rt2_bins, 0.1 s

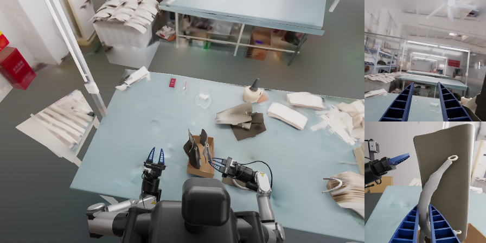R 375 -113 293, 33 94 7, 93 -34 11, 16. L 393 194 370, 88 -15 46, -24 -96 16, 40. Camera -89 46 1387, 56 2 -83, 4 -100 1

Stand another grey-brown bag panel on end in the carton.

0 129 128 127 128 128 128 255 128 128 128 128 128 128 154
